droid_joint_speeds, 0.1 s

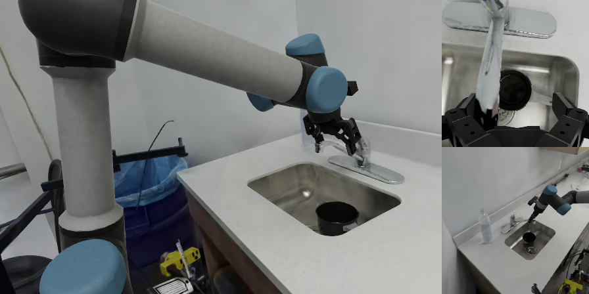R joints -188 -78 104 -136 -87 -10, 629 63 130, 34 1 -94, 5 -100 1, 85. Camera 52 -430 421, 42 85 -32, 86 -48 -15

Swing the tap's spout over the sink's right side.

[-0.15, 0.03, -0.05, 0.06, 0.16, -0.44, 0.00]
